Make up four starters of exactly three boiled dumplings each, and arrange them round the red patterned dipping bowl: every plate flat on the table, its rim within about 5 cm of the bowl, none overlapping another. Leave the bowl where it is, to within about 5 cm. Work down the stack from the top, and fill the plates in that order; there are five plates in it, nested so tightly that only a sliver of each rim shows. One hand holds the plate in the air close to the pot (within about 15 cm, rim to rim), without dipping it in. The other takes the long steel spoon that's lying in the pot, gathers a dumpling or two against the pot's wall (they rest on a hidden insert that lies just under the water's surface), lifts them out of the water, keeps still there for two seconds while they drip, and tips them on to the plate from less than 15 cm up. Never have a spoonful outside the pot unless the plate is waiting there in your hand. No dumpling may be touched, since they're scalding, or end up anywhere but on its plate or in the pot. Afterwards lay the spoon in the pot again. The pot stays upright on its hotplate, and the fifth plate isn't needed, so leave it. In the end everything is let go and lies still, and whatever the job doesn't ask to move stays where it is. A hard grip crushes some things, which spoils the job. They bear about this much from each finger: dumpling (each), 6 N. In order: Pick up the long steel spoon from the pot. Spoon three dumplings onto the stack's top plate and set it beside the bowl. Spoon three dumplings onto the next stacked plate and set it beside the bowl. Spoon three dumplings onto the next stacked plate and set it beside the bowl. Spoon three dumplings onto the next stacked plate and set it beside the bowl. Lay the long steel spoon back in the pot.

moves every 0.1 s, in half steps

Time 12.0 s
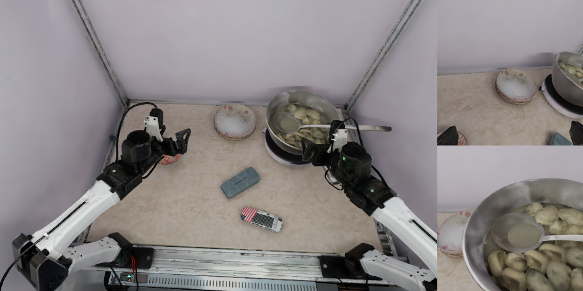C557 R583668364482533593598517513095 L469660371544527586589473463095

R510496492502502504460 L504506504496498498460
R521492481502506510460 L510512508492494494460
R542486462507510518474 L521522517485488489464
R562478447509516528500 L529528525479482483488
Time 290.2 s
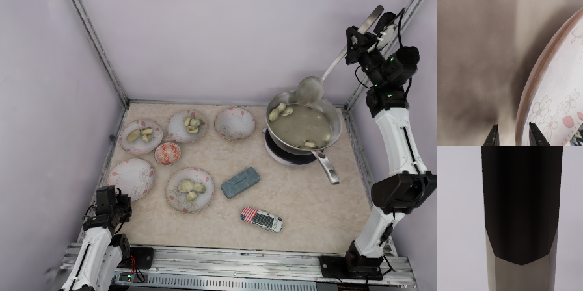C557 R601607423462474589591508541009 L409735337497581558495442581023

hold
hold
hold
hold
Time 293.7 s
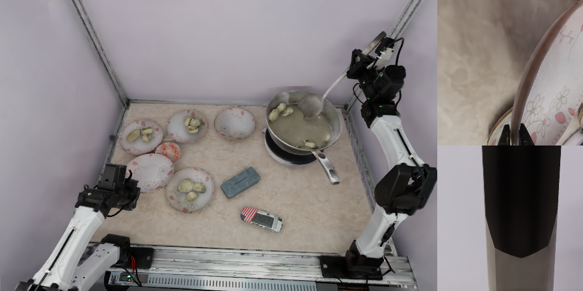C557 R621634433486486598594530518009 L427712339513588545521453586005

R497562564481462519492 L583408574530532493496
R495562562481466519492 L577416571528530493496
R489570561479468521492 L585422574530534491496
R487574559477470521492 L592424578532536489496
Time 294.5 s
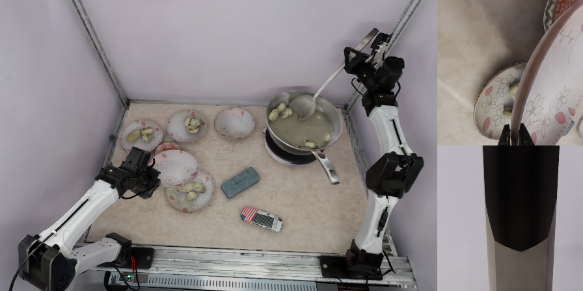C557 R619640444467491594583545533009 L447709346524591534548459577005

R471558517480490507492 L584420576539530478496
R462556506480496505492 L588418576537532478496
R452554494480502503492 L606418581535540480496
R456554494482502503492 L598420576535536478496
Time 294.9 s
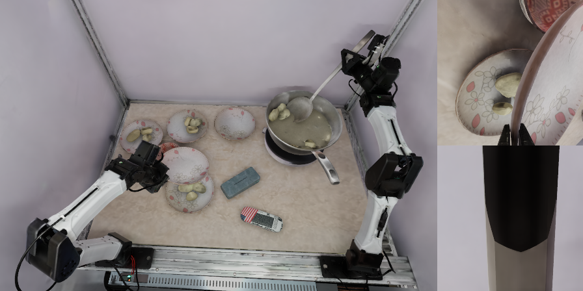C557 R617642443469494595582549530009 L455709350529591530557458571005

R459546490484504501492 L591420570535532476496
R465542478486512499492 L593420568533534476496
R470542461488522499492 L610418575533542476496
R468540465488518499492 L601420569531536477496
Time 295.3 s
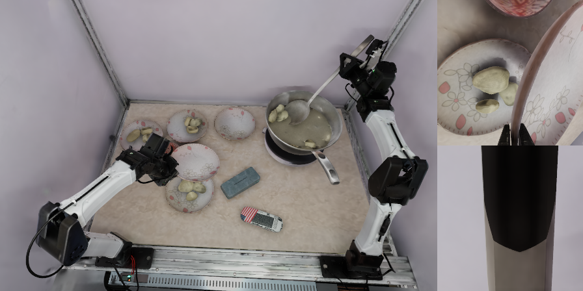C557 R615643438477497597584550521009 L464708355534590526566457562005

R465536474490514496492 L591424558531534475496
R473534473492520498492 L593422558529536475496
R482540459492530500492 L611420565529542475496
R480538457492530500492 L615420565527544475496
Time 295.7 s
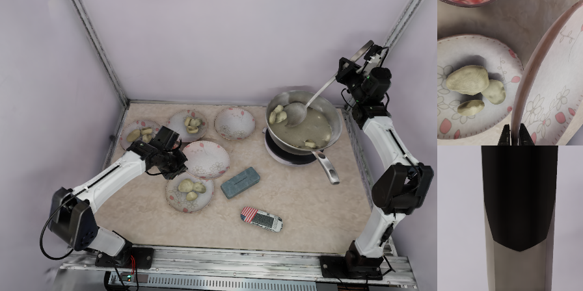C557 R613643432489497599586549511009 L472707359539590522573456553005

R472536455492532500492 L621424559525548473496
R470538455492532500492 L619424553523550473496
R472540461492530502492 L608426549523546475496
R464540458492532502492 L614426547521548475496
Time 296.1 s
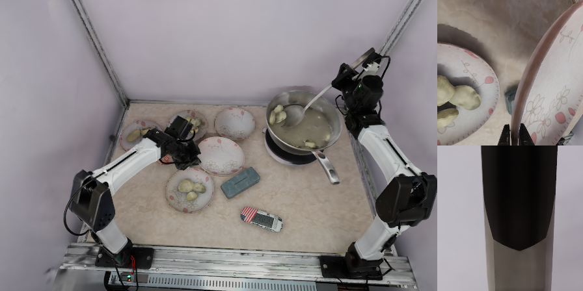C557 R611642423507497600588548496009 L485706365544589515580454539005

R460540456492534502492 L616426543519550475496
R460542462492530504492 L606426537517544475496
R474550463494524510492 L593430530517540473496
R490558466497520518492 L577432519515536475496
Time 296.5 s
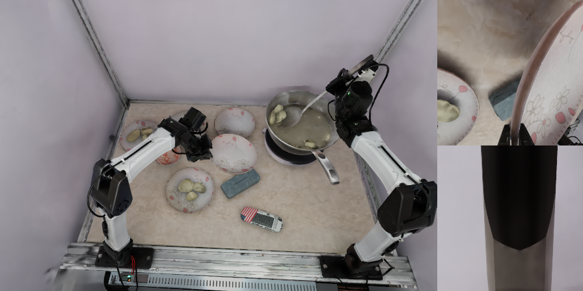C557 R609642415524497597586548481009 L495705370547588508585453525005

R517574471501510530492 L561434513515528475496
R535586478504504538492 L553434512515522475496
R528580491504496536492 L544434508515516473496
R532584497504492540492 L542434508515514473496
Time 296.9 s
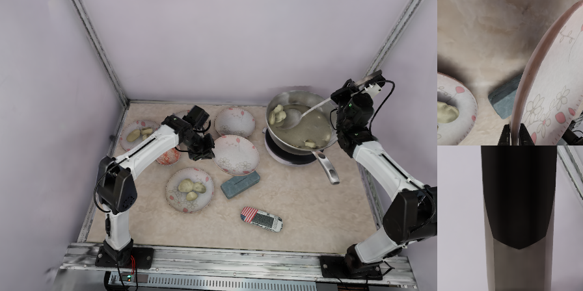C557 R616648410531497595577559476009 L497705370546588504586454521005

R532586497508490542492 L545432510517512473496
R524576499508488538492 L545432512517512473496
R520580497512488542492 L543436512517510473496
R522582497514488545492 L535444512515508477496
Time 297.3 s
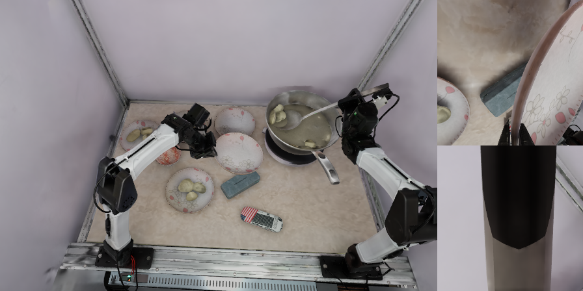C557 R624658408533498594566572478009 L500701370552586505584448517005

R512568499512488540492 L522460509511504483496
R512572499514486543492 L510470506508502490496
R508576500518486547492 L504476504506500494496
R504562502518488541492 L500480502504500496496
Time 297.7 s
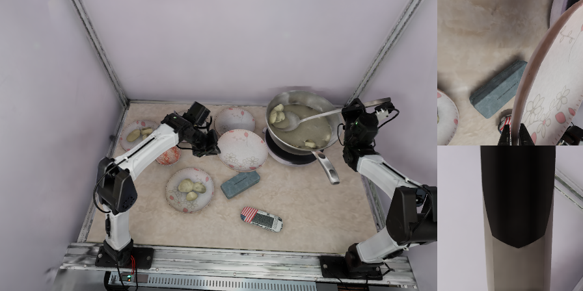C557 R629668405533500594554582481009 L502699371556583506581444514005

R504564504520486543492 L498482502
R508558506520488543492 L498488502
R512560501522490543492 L496496502
R512540501520488539492 L496504500
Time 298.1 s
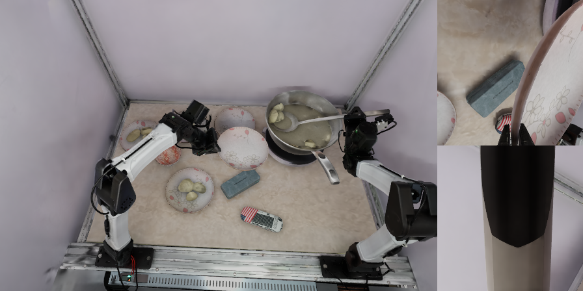C557 R633677404533501594541590485009 L503696371558581508580442513005

R514516499519488531492 L496508500
R514498499517490523492 L498508500
R512486499515492515492 L498508500
R508484500510494510492 L498508500
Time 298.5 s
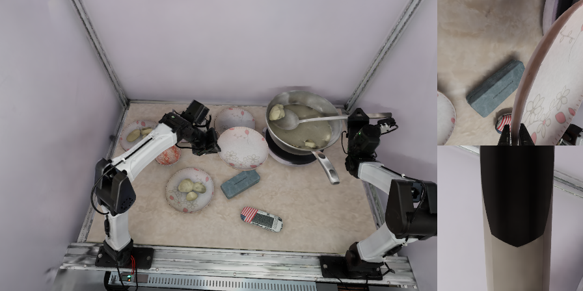C557 R635678404531499595534593490009 L503696371558581508580442512005

R502482500506494504492 L498508500
R502478498506494502492 L498508500
R504472498504496500492 L498508498
R506468498504496500492 L498506500
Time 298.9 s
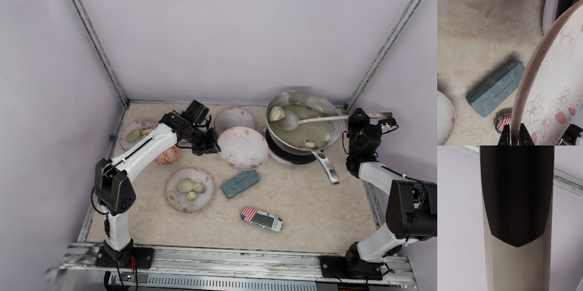C557 R635678404530500595534593489009 L503696371558581508580442512005

R504470498504496500492 L498506498
R502470500506496500492 L498506498
R502472502508496500492 L498506498
R502474504508496500492 L498506500
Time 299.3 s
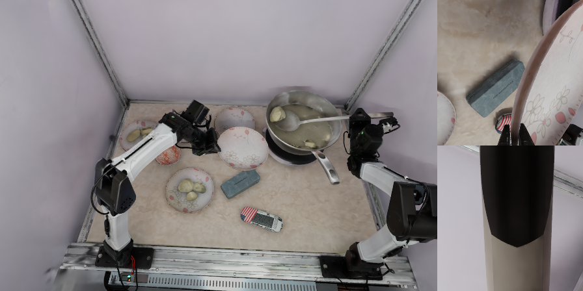C557 R635677403530500595535593489009 L503696371558581508580442512005

R502474502508498500492 L498506498
R502474502508498502492 L498506498
R502474502508498502492 L500506498
R500476502508498502492 L498506498
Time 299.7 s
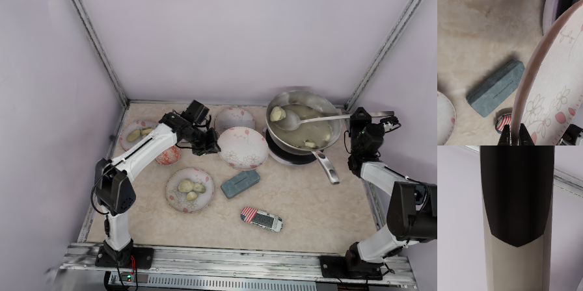C557 R636676404529499596535593490009 L503696371558581508580442512005

R500482500 L498506500
R498490500 L498506500
R498494500 L498506500
R500496500 L500506498
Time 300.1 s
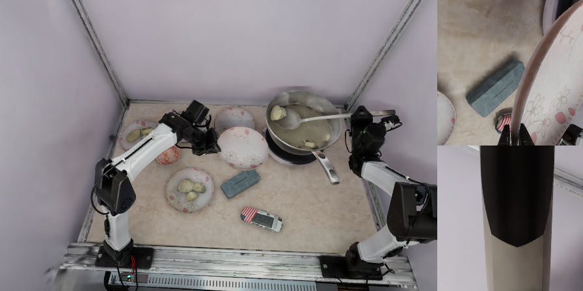C557 R636674404528498596535593492009 L503696371558581508580442512005

L500506498
L498506498
L498506500
L498506500
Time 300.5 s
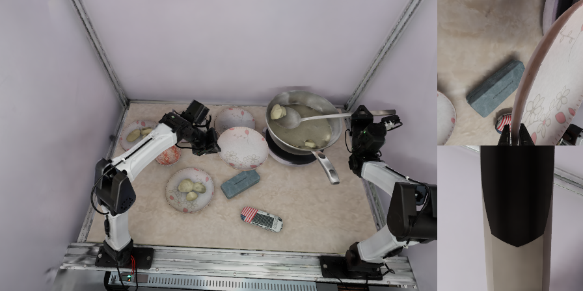C557 R636674404528497596535593493009 L503696371558581508580442512005

L498506498
L500506498
L498506498
L500502500
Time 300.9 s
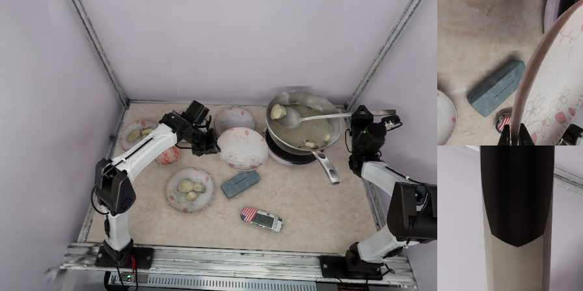C557 R636673404528497596535594493009 L503696371557582507581442513005

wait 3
R500502496
R500500492
R499496482500500504492
R499490474502500506492
R498492462502500508492
R498504456500500510492
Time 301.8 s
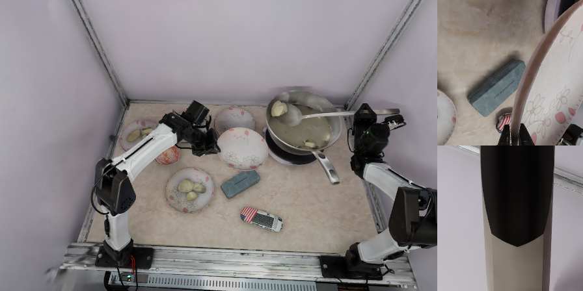C557 R635668401528492596533594498009 L502696371557582507581442513005

R498516454496500508492
R500522458494500508492
R501526468492500506492
R501520468490500500492
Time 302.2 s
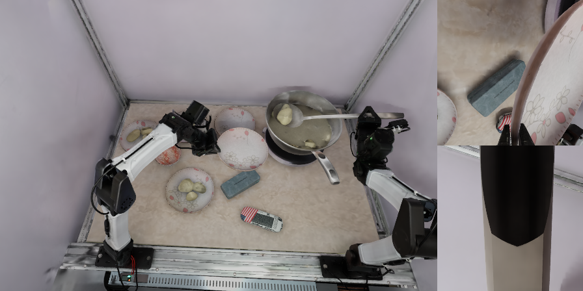C557 R635665395528490595530595501009 L502696371557582507581442513005

R500518466486500497492
R501522468482500493492
R499524474480500491492
R499536486480500491492
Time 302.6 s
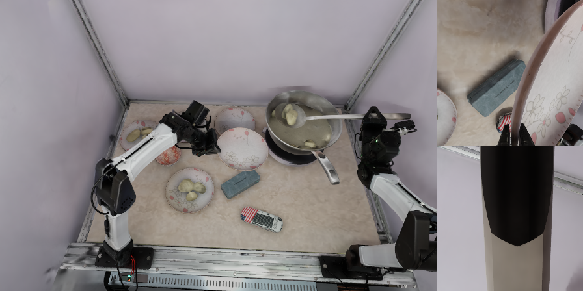C557 R635660390529488595531595502009 L502696371557582507581442513005

R500552496480500493492
R500556500480500495492
R500556502480500495492
R500552502482500495492
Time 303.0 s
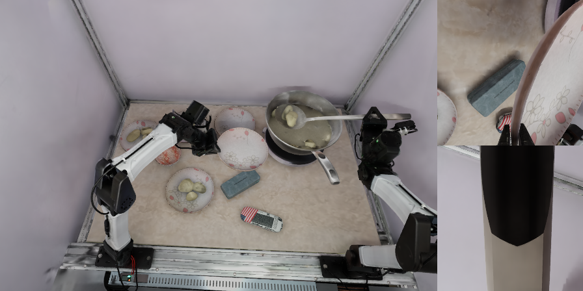C557 R635661390528490595532595501009 L502696371557582507581442513005

R500550500482500495492
R500546500484500497492
R500532502488500499492
R500516502
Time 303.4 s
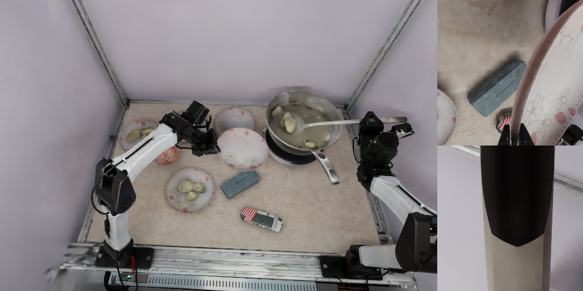C557 R635666390528497596533594494009 L502697371557582507581443513005

R500504502
hold
hold
hold
hold
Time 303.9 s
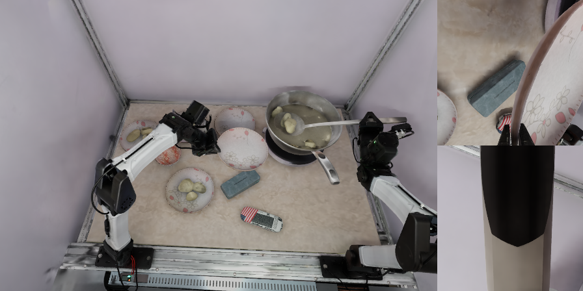C557 R635667390528497596534594493009 L502696371557582507581443513005

hold
hold
hold
hold
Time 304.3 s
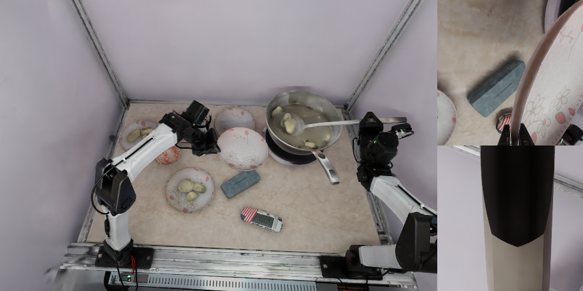C557 R635667390528497596534594493009 L503696371557582507581442513005

hold
hold
hold
hold
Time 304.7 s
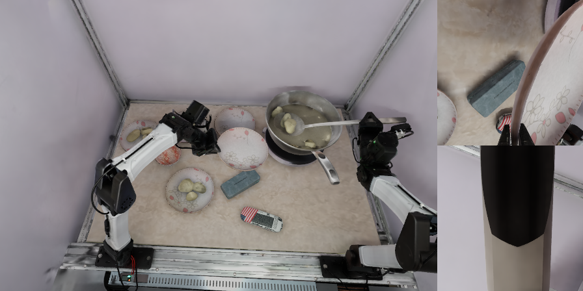C557 R635667390528497596533594493009 L503696371557582507581442513005

hold
hold
hold
R500496500
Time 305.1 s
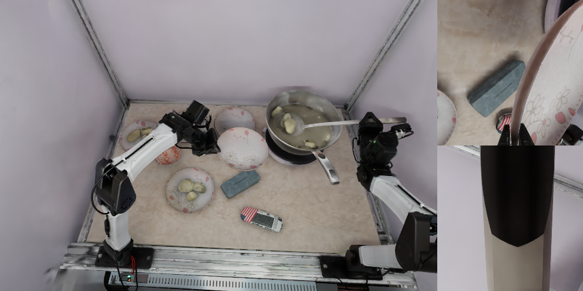C557 R635667390528497596533594493009 L503696371557582507581442513005

hold
hold
hold
hold
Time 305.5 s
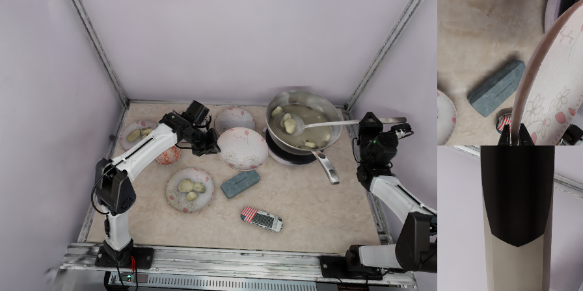C557 R635667390528497596533594493009 L503696371557582507581442513005

hold
hold
hold
hold
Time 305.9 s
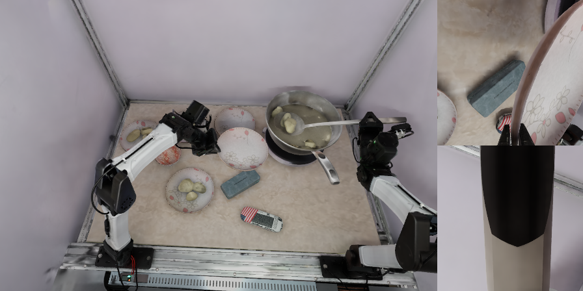C557 R635667390528497596533594493009 L503696371557582507581442513005

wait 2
R496492508500496498492
R491484516498492498492
R474476541498480496492
R459466562498468496492
R460474554496472496492
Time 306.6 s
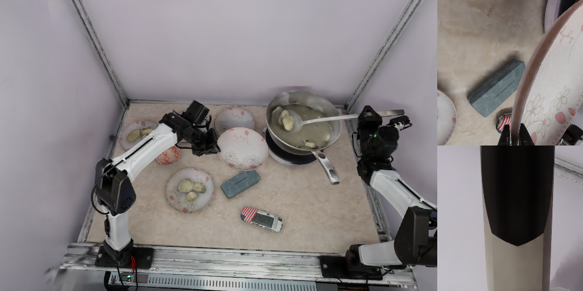C557 R632663396520495598534594498009 L503696371557582507581442513005

R450488554494466496492
R442496555492464498492
R441494557494464498492
R431492559494460496492
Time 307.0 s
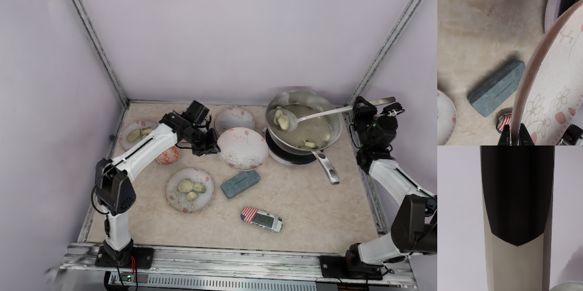C557 R626661404506496600535594502009 L503696371557582507581442513005

R423492558496458496492
R420490556496460496492
R410490552498458496492
R402492549498458494492
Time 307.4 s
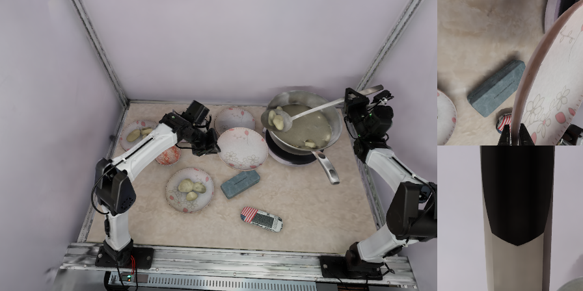C557 R618659413489495599535593509009 L503696371557582507581443513005

R402490545500458492492
R398490543502460490492
R398490541501460488492
R396492539501460488492
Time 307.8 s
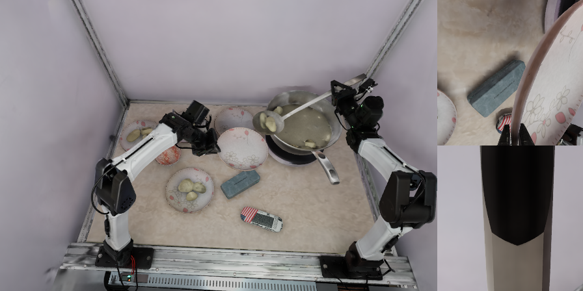C557 R605657421471492595534592518009 L503696371557582507581443513005

R394492537501460486492
R393494531501462486492
R391496529501462486492
R415500518499472488492
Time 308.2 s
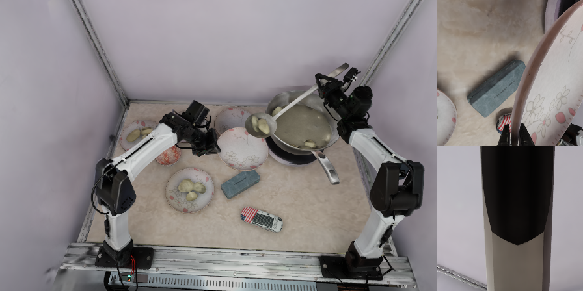C557 R591655427455490589533590527009 L503696371557582507581443513005

R415500516499472488492
R413500514499472488492
R401494521501468486492
R417500514499474488492
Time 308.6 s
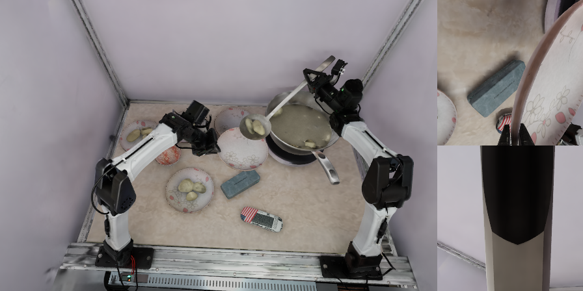C557 R580652430443488582532588535009 L503696371557582507581443513005

R418492498505476486492
R421480486513478483492
R436452465529484481492
R448432446539490480492
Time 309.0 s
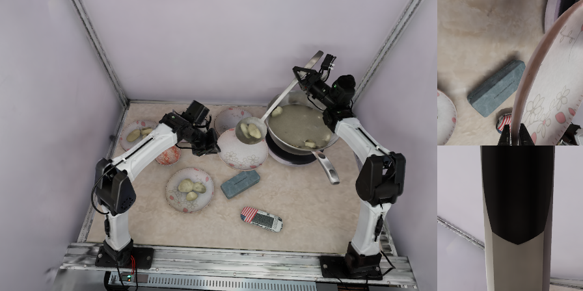C557 R570649429435486574532584544009 L503696371557582507581443513005

R461424428547496480492
R470410411553498482492
R471392393561500481492
R473374381567500483492
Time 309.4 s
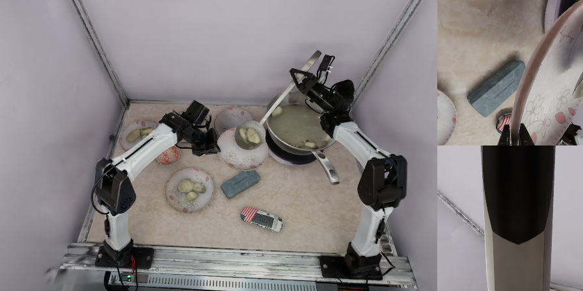C557 R566644421432477570537571560009 L503696371557582507581443513005

R478392403555500487492
R478408405551502488492
R480428409547502488492
R480452421538504488492
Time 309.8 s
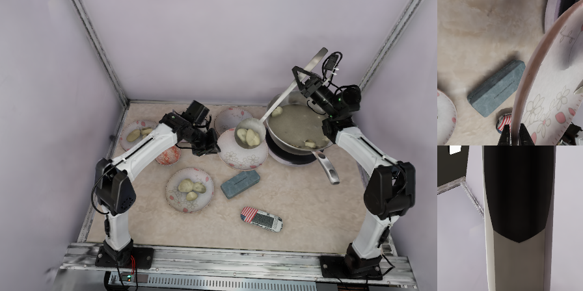C557 R564633410430465562539555574009 L503696371557582507581443513005

R478448411540502488492
R477440401543504488492
R480442405542504488492
R479440397545504488492
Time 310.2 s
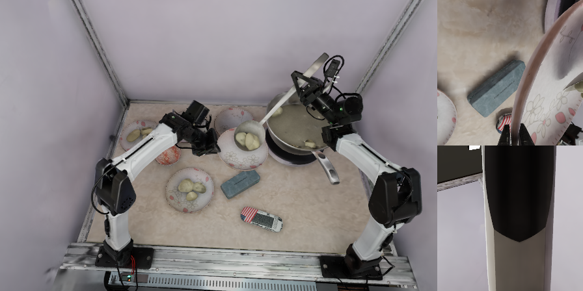C557 R561629399428459556540541582009 L503696371557582507581443513005

R479442395545504488492
R479456399543504488492
R477460397543504488492
R477464395545506488492
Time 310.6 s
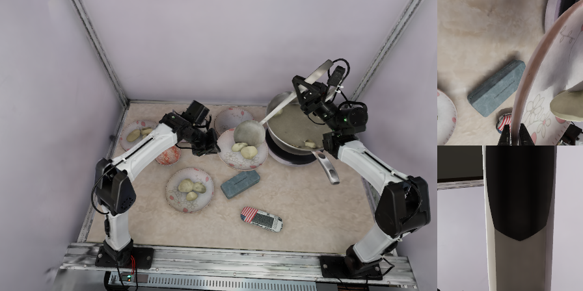C557 R558623386426451546541522589009 L502696371557582507581443513005

R480472405542506490492
R480468409542506488492
R480464415542506488492
R494452458530510491492
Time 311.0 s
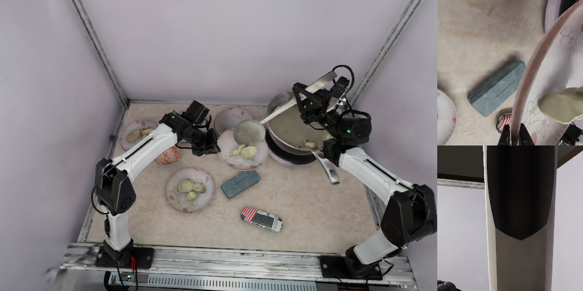C557 R555618374424446536541504591009 L502696371557582507581443513005

R506442498518510491492
R528446539504518494492
R541454564494524492492
R544488580484528491492
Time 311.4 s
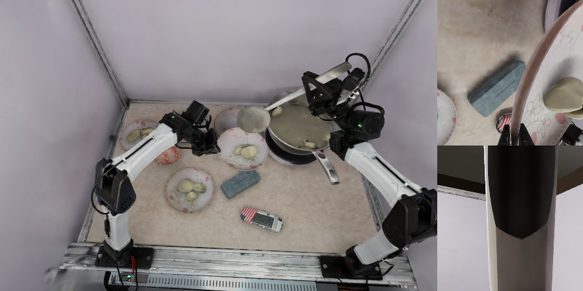C557 R559606373425442533544494589009 L502696371557582507581443513005

R548516596473532489492
R553526602471534489492
R554524598474536491492
R565518599476540493492
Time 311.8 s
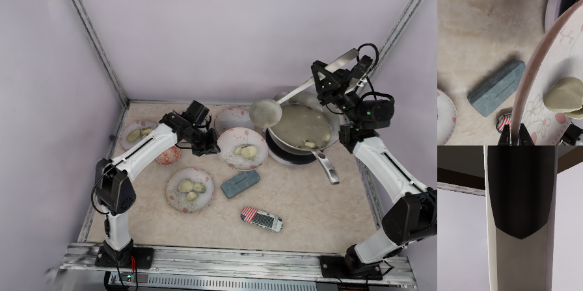C557 R567606383428448546554499584009 L502696371557582507581443513005

R566514597478542493492
R566514593478540493492
R570514597478542493492
R573518599478542493492
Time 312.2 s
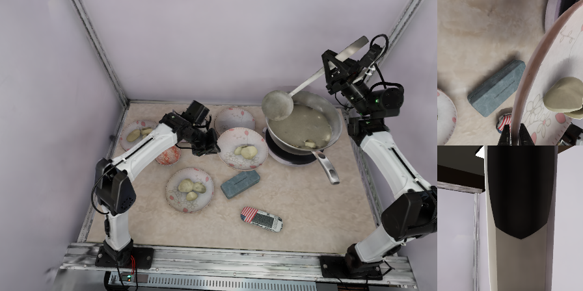C557 R576605393434452558565503576009 L502696371557582507581443513005

R570518597478542493492
R575522599478542493492
R576522597478544491492
R576520593478542491492
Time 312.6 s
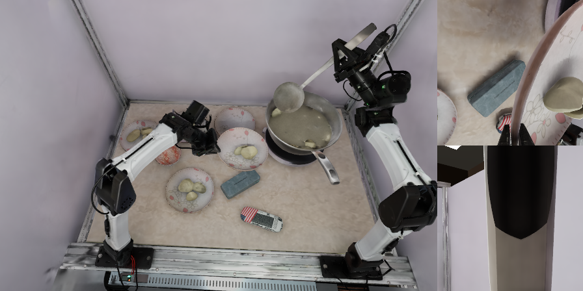C557 R586604404443456570576505565009 L502696371557582507581443513005

R572522587478540491492
R564524577480536493492
R555526568480532493492
R547526560482528493492
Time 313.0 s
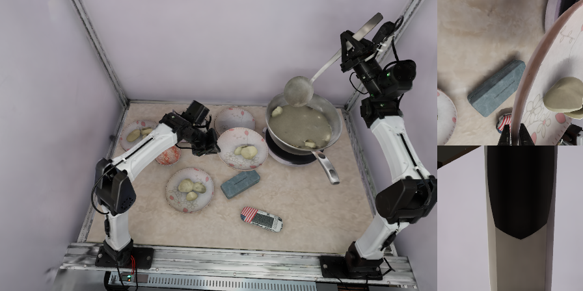C557 R594604413452461579583508555009 L502696371557582507581443513005

R542522550484526493492
R536520538488522493492
R532520533488520493492
R527518529490518492492
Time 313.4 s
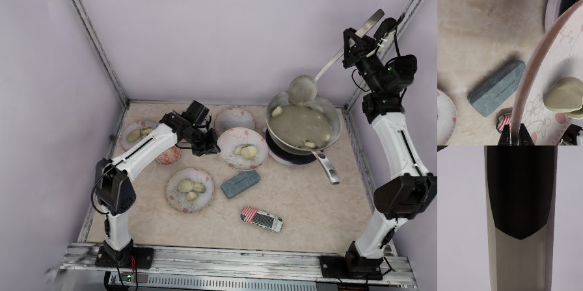C557 R597605417456464583586509550009 L502696371557582507581443513005

R527516529490518492492
R527514529492518492492
R527514529492518492492
R525516525492516492492
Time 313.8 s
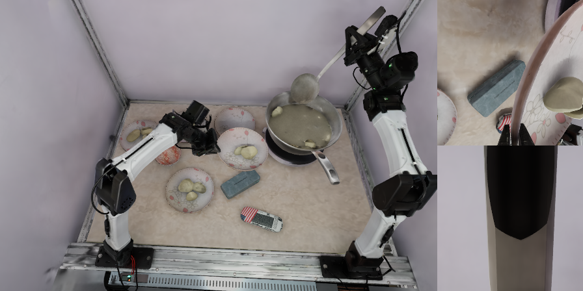C557 R599605420459465584588509546009 L502696371557582507581443513005

R521516519492514494492
R517516515492512494492
R515514511494510494492
R513512511494510494492
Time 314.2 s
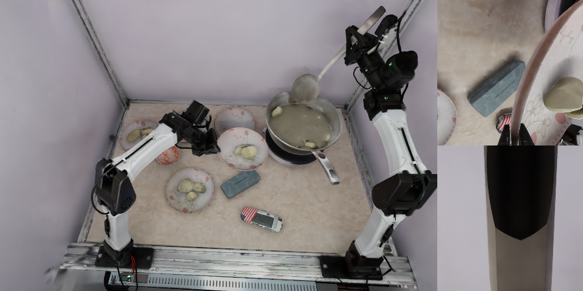C557 R600605421460467585589510545009 L502696371557582507581443513005

R512512509494510494492
R510510510496510494492
R508510508496506496492
R504506504
